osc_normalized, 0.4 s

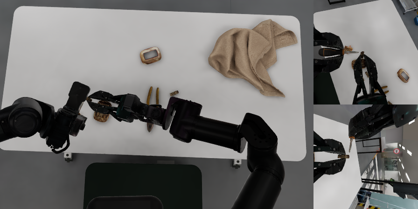R 420 166 158, 26 94 -24, 96 -28 -3, 11. L 359 207 188, 30 7 -95, -37 -91 -19, 18. Camera 180 -61 1291, 20 0 -98, 2 -100 0

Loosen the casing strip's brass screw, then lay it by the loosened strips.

[0.000, 0.000, 0.000, 0.000, 0.000, 0.000, 1.00, 0.029, -0.008, -0.009, 0.000, 0.000, 0.000, 1.00]
